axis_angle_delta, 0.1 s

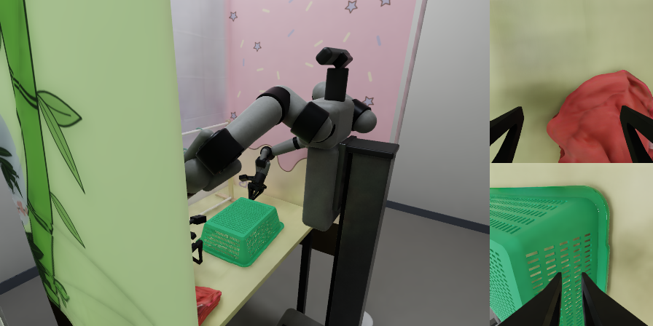R 394 -150 83, -1 64 -77, 2 -77 -64, 17. L 291 341 102, -27 -25 -93, -96 10 25, 86. Camera -285 817 703, 56 -75 -34, -80 -60 0

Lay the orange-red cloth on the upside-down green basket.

right position: 0.0 0.0 0.0; gripper: 1.8
left position: -1.0 3.1 0.8; rotation: 0.29 -0.28 -0.91 15.8; gripper: 9.0
